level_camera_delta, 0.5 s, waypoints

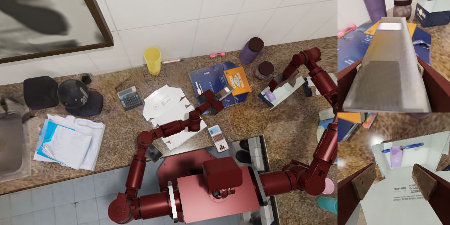R 626 1207 423, 9 99 -14, 86 -1 51, 55. L 315 1275 393, 65 55 53, 61 4 -79, 42. Camera 1345, 0 98 22, 100 0 0

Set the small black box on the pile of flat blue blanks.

R503504499499501500499 L501507499500501501524
